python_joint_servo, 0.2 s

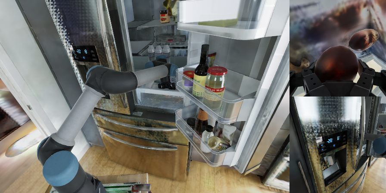R joints -203 -35 46 -92 -107 -7, 757 -258 90, -24 -22 -95, -23 -93 27, 69. Camera -158 -469 705, 76 34 -55, 34 -93 -11
arm.servo_j([-3.547, -0.616, 0.800, -1.614, -1.868, -0.119])
arm.gripper.move(0.069)

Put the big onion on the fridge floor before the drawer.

arm.servo_j([-3.534, -0.731, 0.854, -1.696, -1.824, -0.161])
arm.gripper.move(0.059)
